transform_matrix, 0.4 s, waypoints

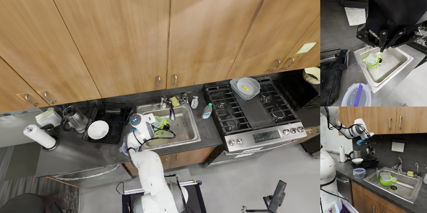R 484 48 440, 32 -19 -93, -54 -84 -1, 0. Camera -89 51 1576, 54 -9 -84, -17 -99 0
matrix: 0.781 -0.537 0.318 0.484 -0.503 -0.843 -0.189 0.048 0.369 -0.012 -0.929 0.440; gripper: 0.000

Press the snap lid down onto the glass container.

matrix: 0.683 -0.727 0.067 0.489 -0.725 -0.687 -0.053 0.130 0.085 -0.012 -0.996 0.286
